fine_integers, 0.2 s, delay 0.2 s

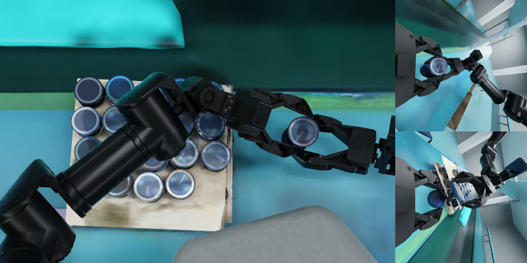R 356 -149 106, 26 93 -26, 92 -32 -22, 58. L 351 -158 179, -19 -85 -48, -92 33 -23, 61. Camera 149 56 1178, 20 0 -98, -1 -100 0
35575,-14912,10642,-17162,-10070,-10998,5757,35073,-15773,17888,11552,-19089,9514,6115

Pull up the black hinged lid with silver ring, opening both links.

35011,-14165,10798,-16267,-8020,-10198,1676,35244,-15971,18438,10208,-18801,12009,1958
